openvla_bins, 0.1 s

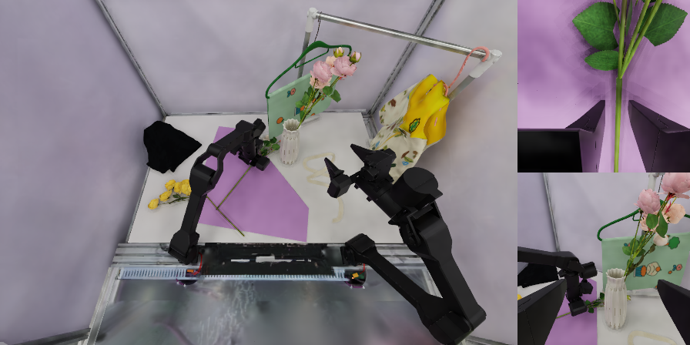R 221 -48 552, -48 -69 54, 87 -43 22, 86. L -41 -38 982, 2 51 86, 82 48 -30, 21. Camera 855, -3 -49 -87

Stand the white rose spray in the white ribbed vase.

128 128 128 128 128 128 254 128 129 130 128 128 128 61
